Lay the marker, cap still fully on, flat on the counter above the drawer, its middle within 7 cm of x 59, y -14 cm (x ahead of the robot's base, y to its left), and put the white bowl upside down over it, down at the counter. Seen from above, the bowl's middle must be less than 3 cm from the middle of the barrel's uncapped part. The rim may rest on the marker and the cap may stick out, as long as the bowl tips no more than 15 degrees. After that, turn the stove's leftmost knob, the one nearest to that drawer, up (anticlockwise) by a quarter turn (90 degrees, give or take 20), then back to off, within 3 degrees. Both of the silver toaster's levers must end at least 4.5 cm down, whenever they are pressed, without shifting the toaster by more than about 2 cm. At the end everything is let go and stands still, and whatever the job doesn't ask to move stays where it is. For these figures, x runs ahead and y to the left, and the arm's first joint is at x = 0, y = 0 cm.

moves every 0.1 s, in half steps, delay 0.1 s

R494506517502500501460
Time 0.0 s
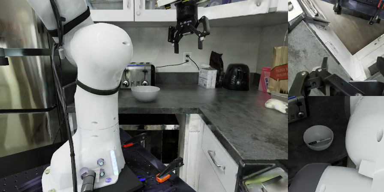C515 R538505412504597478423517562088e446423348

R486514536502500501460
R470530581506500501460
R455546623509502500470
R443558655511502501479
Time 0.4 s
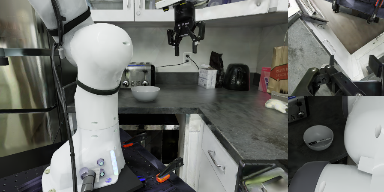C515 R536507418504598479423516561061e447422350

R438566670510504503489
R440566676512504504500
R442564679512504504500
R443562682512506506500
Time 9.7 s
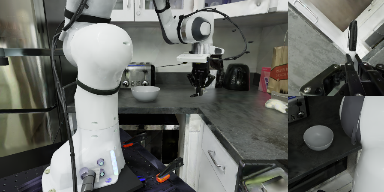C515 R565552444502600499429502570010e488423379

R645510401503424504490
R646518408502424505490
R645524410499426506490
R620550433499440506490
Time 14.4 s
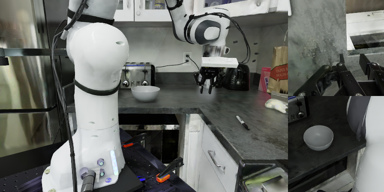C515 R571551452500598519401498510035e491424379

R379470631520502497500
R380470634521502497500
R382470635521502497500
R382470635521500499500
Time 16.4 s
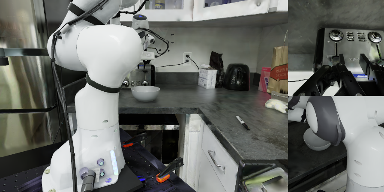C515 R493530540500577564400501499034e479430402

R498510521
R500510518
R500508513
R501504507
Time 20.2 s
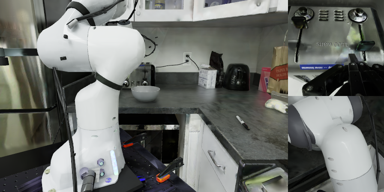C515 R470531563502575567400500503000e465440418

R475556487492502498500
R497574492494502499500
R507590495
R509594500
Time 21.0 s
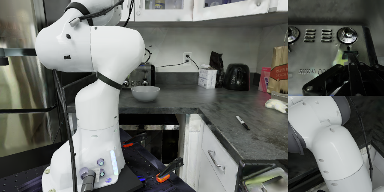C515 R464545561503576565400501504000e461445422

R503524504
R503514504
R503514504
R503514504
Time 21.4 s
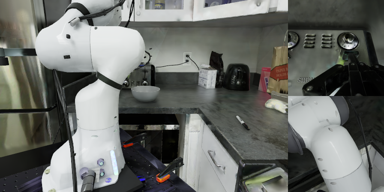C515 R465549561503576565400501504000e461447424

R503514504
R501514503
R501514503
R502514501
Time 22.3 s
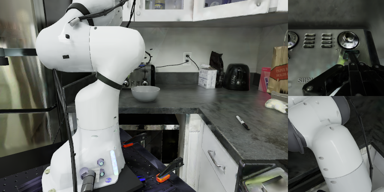C515 R465549561502576565400499504000e462447424

R504498475496500498540
R516482443494500499540
R527466413493500501533
R558462377482500504524
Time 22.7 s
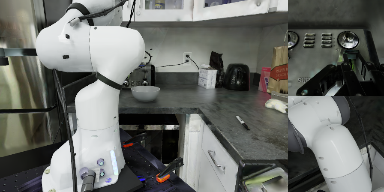C515 R465549561502576565400499505026e463446423

R586458353471500508515
R613458340461500511505
R627458334455500513500
R631464331452500516500
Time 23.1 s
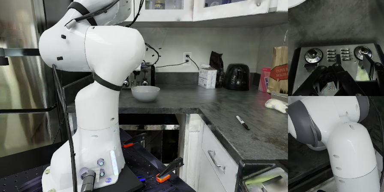C515 R480549545500585553400495508045e472438415

R624472332451500517500
R617478337452500520500
R613480344452500520500
R609482356453500521500
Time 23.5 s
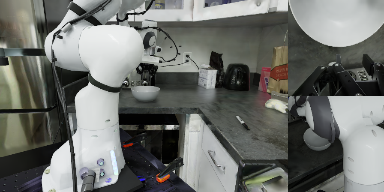C515 R503549523493595529401489513045e481432405

R608480369456500520500
R585478400467500517500
R562478426474498511500
R529480461486496506500
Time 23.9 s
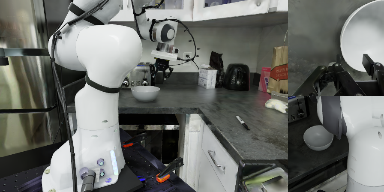C515 R520549504484598508403483518045e486431401

R506484483492496503500
R494484495495496502500
R494484495
R493482496
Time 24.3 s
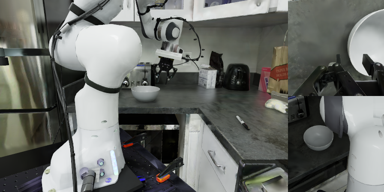C515 R523549501482598504404481519045e488431401

R493480496
R495482497
R496486495
R498490495
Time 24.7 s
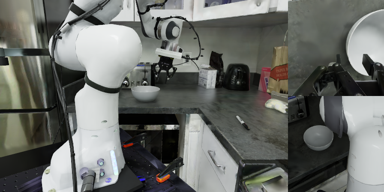C515 R523548501481598503403481518045e487431401

R499492493
R499494493
R499496493
R498498495
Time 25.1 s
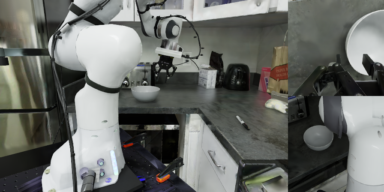C515 R523547501482598502403481518045e487431401

R498502495
R498504495
R497504496
hold
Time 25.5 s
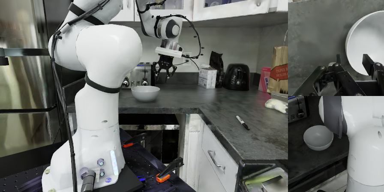C515 R523546500481598502403481518045e487431401

hold
hold
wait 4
R499514502
R496528503
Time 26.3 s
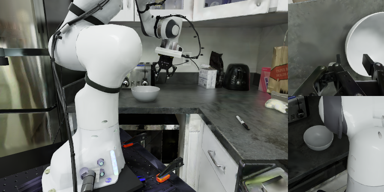C515 R522547500481598502403481518045e487431401

R492558503
R487582504
R485594508
R486594511
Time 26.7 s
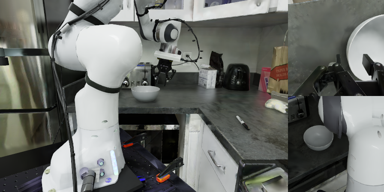C515 R521553499482598502403482517045e487431402

R490572515
R495550515
R496526516
R498514517
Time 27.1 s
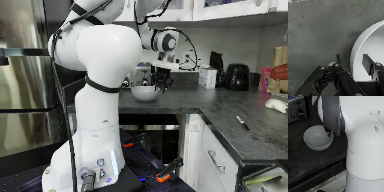C515 R520563498483599501403483517045e488434405

R496508516
R496508516
R497508514
R497508514
R497508514
R501508512
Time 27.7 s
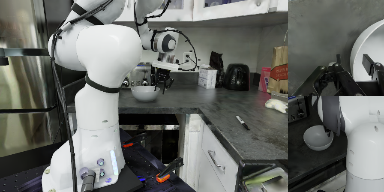C515 R519563499483598502403483517045e489435406

R502504510
R504502506
R504500505
hold
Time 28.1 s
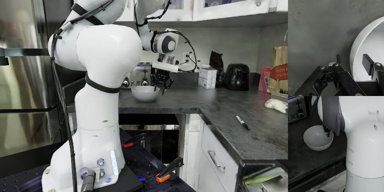C515 R519564500482598502403482518045e489435407

hold
hold
R497498496
R497498496
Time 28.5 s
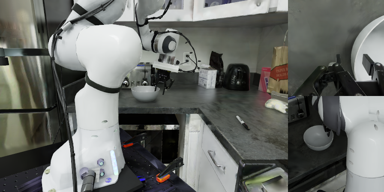C515 R520564501482598503403482518045e489436407

R497498496
R497498496
R497498496
R499498497
R500498496500500500460
R500498496500500500460
R499500497500500500460
R497500496500500500468
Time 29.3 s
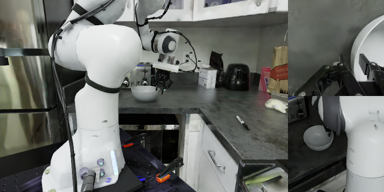C515 R520564501482598503403482518028e489436407

R497500496500500500477
R497500496500500500487
R501486494499500497500
R502474492500500496500
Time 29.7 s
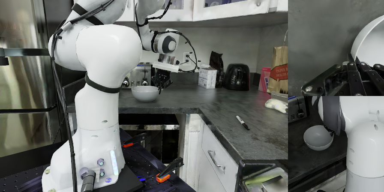C515 R520564501482598503403481518004e489435407

R510440485497500487500
R516408477496500482497
R536388456492500467497
R550382438490504454497
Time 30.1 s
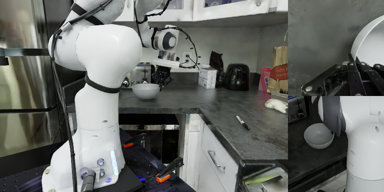C515 R522558500486599502402486516004e488433404

R569392414489504438497
R578404396489506429497
R585414386487506424497
R588418385491506421497
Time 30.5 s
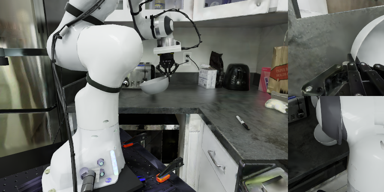C515 R534543489516599495403517515004e482426393

R589420388493504422497
R588418390493504422497
R587420392494502420497
R588420394494502420497
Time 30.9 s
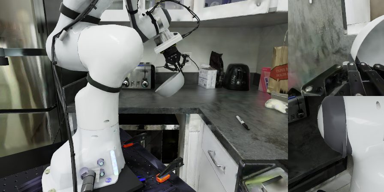C515 R548534475550586489415551512004e477422383

R585438400495500421497
R585454404495500421497
R585474409495498421497
R582488414495498421497
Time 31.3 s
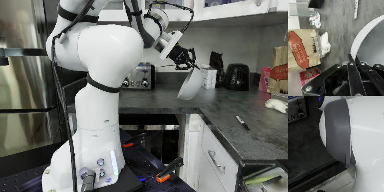C515 R563524458580558483443582507004e475420376

R580498422494496420497
R579504428494494420497
R582510436494492420497
R583514439494492420497
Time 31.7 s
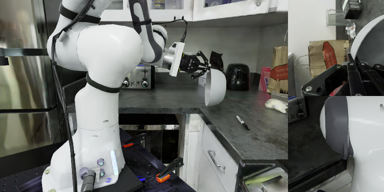C515 R576522441596519479480598500004e477421380

R585522443493492422497
R585528447493490425497
R577550459493490434497
R571570471493488438497
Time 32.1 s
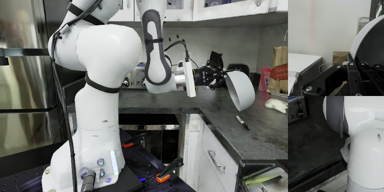C515 R589522425595475479524597492004e490432400

R558584492496488451497
R547592504496488460497
R534580517500488473497
R525562522502490483497
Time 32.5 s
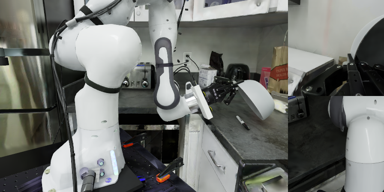C515 R596532419587453483545588487004e502450417

R517538520505492489497
R511518517506494492497
R510504512508494493497
R506500510507494495497
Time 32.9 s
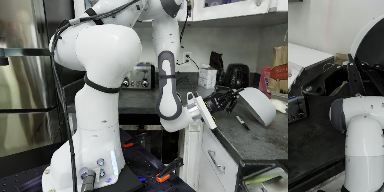C515 R597539420585449485549586487004e505460422

R505500507508494497497
R505502507508494497497
R504502506506496496497
R504504506
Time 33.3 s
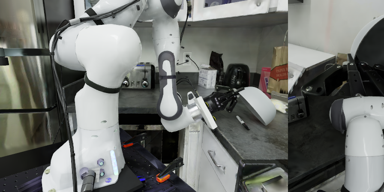C515 R598538421584449485550586489004e506460423

R503504504
hold
hold
hold
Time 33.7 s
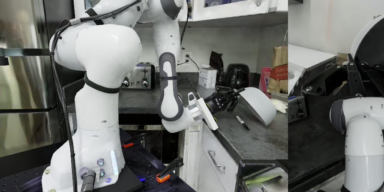C515 R599539421584448485551585491004e506462423

R497498501
R496498503
R496498503
R496498503
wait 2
